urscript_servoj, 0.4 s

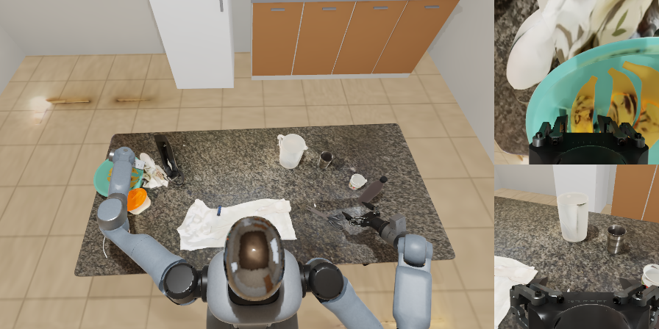R joints -129 52 108 122 51 -34 -52, 294 -443 229, 74 34 -58, 39 -92 -4, 103. L joints 159 38 -110 -40 20 -9 50, 651 665 33, 34 37 -86, -94 24 -26, 45. Camera -91 16 1280, 51 -2 -86, -4 -100 -1
servoj([-2.2447, 0.9122, 1.8812, 2.1351, 0.8908, -0.5938, -0.9119]) # right
rq_move(0) # right
servoj([2.7675, 0.6688, -1.9117, -0.6956, 0.3449, -0.1548, 0.8725]) # left
rq_move(143) # left

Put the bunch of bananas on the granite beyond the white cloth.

servoj([2.7723, 0.7105, -1.8703, -0.6126, 0.3181, -0.1773, 0.8400]) # left
rq_move(164) # left
